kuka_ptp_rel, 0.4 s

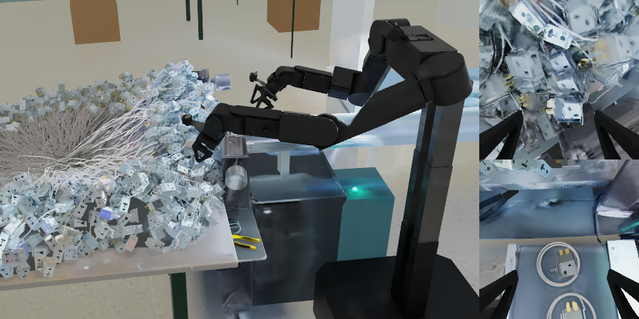R joints 1 38 -21 -87 -39 16 58, 406 -517 71, 66 -3 -75, -4 -100 1, 99. L joints 64 8 -27 30 33 -9 -69, 662 -37 135, 28 -37 -89, -51 -84 19, 77. Camera 820 1654 1031, -14 -87 -48, -99 16 0

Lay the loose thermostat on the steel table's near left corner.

R: GRIP(99.8)
L: PTP_REL {A1 0.48, A2 0.76, A3 -0.43, A4 -3.37, A5 -0.16, A6 -0.84, A7 2.61}
L: GRIP(76.6)
